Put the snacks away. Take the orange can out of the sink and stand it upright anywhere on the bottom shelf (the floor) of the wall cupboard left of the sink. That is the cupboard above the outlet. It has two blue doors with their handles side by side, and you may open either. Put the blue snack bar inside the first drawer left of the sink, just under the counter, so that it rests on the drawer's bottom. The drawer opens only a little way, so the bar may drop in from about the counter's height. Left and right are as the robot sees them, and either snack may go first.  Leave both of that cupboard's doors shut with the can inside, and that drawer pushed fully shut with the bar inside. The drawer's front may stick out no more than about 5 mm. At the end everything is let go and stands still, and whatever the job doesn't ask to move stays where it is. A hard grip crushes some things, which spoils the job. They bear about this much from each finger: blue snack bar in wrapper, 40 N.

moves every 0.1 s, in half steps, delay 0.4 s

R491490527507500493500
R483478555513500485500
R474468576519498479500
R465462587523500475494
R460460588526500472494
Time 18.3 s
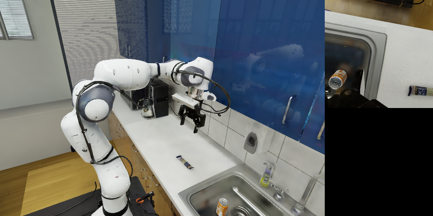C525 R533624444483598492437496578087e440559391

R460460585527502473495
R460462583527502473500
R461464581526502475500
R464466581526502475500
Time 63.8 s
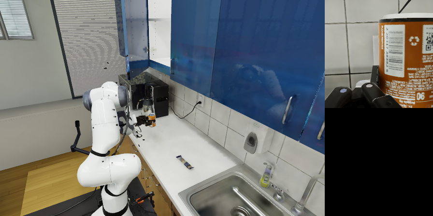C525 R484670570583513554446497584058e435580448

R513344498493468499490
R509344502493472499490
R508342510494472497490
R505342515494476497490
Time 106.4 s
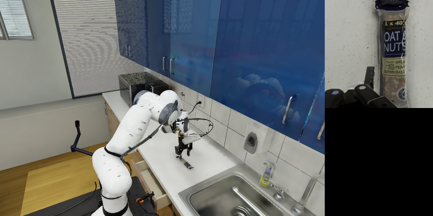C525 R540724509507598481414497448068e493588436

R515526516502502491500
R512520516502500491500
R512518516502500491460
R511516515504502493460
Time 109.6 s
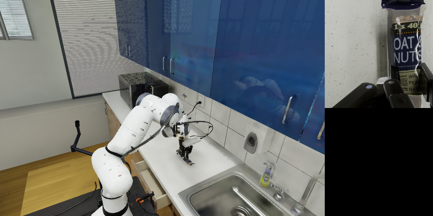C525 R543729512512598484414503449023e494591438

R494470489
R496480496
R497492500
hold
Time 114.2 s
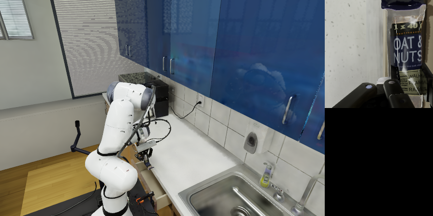C525 R472729503520597488413512453023e466574438

R497528503
R497514503
R499506501503500497526
R499502501503500497526
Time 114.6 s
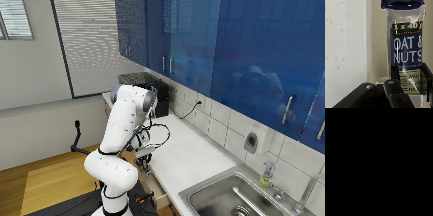C525 R470739500520597487412512453023e468579444

R500500500503502497526
R499500499503502497517
R500502497503502497508
hold
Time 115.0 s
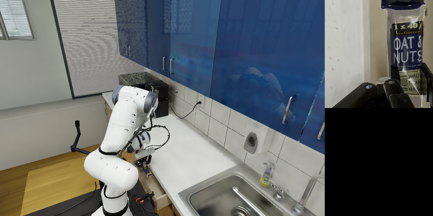C525 R470742501520597487412512453027e469581446

R498502496
R498500496
R498500496
R498500496
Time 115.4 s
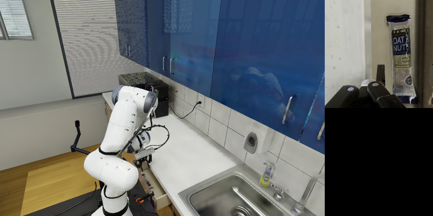C525 R470742501521597488412514454048e468581446

R498498496
hold
hold
hold
hold
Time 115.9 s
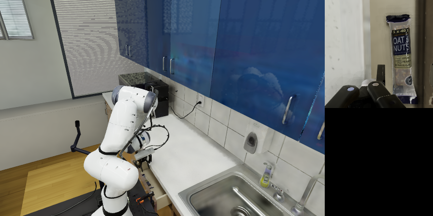C525 R470742501522597489412514454048e468581447

hold
R473494497499500489483
R444490493497502476483
R429488489497504468486
R423494490498504460485
R429500492499504456490
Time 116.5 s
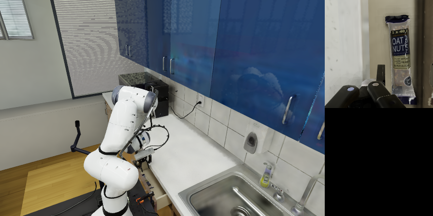C525 R469742501522597489412514454047e467581447

R441514500503506452483
R445532507506508449491
R452554511508508450486
R458570513509508451493
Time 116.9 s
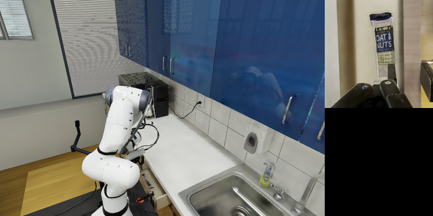C525 R458743498534593488414525456024e459582450

R472582515509506454491
R485588519511506456500
R501590523509506460500
R510586522508506464500
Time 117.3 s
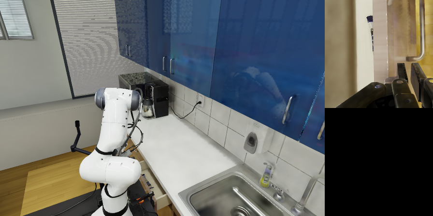C525 R448745497554583490421546460007e445586455

R515576522507506471500
R514554518505504480500
R512542516503504484500
R512534514503502484500
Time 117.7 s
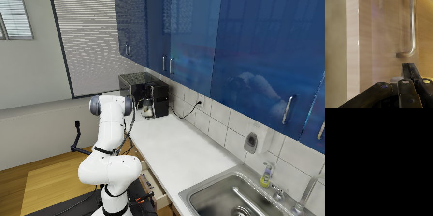C525 R445755498569572493431563465000e434599464

R510530512503502484500
R508528510502502486500
R506528508502500486500
R507526507501500487500
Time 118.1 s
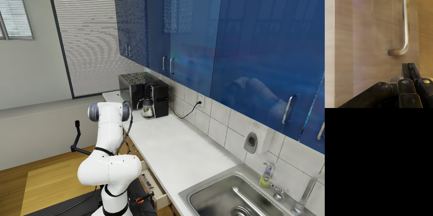C525 R446763499575566494436570468000e430610468

R507526507501500487500
R507524504501502487500
R506518505499502489500
R504512504498502490500
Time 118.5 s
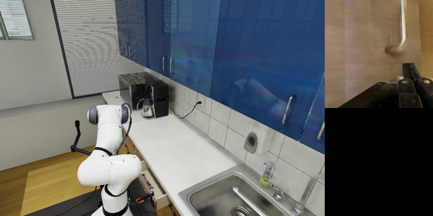C525 R447766500578563495439573470000e428614469

R503508503498500493500
R501504501498500493500
R503504500498500493500
R503504500498500493500
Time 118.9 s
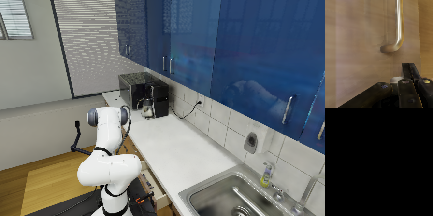C525 R448769501579561495441575471000e426617470

R501504499
R500504500
hold
hold
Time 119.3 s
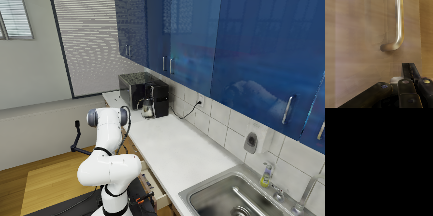C525 R448769501580559495442576471000e426619470

hold
hold
R498498496
R498498496
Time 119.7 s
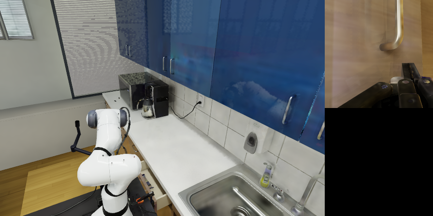C525 R448770501582558495444577470000e425620471

R511500502501502499500
R524500509501502496500
R542502519504502493500
R555504529507502490500
R571508538506500487500
R584508547509498484500
R593508552512498481500
